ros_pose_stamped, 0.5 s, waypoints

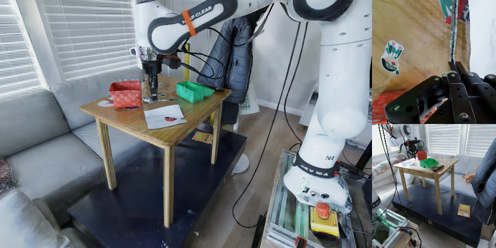R 634 109 61, 6 -11 -99, -60 79 -12, 5. Camera 141 687 375, 43 -74 -51, -86 -51 2
pose: {position: {x: 0.6338, y: 0.1088, z: 0.0605}, orientation: {x: -0.320, y: 0.945, z: -0.060, w: 0.013}}
gripper: {position: 0.0045}

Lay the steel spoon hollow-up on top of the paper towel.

pose: {position: {x: 0.5696, y: 0.1681, z: 0.0534}, orientation: {x: -0.301, y: 0.863, z: -0.383, w: 0.131}}
gripper: {position: 0.0000}
